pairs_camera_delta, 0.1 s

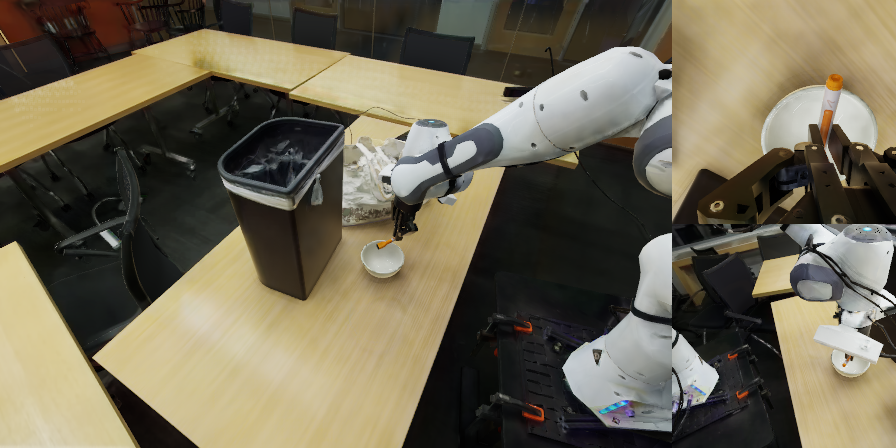R 180 32 952, -8 74 67, 23 67 -71, 9. Camera 822, -2 -71 -70

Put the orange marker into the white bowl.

position x=-7 y=+3 z=-2 rotation rx=+1.8 ry=+2.8 rz=-2.9 grip=-9
